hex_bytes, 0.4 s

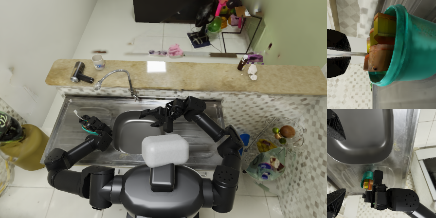R -113 1025 608, -76 65 3, -65 -76 9, 92. L -543 1132 699, -78 36 51, -51 9 -85, 9. Camera 1349, 0 82 57, 100 0 0

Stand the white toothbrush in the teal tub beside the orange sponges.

80080080080080080000080B8008028057F97FCFFF
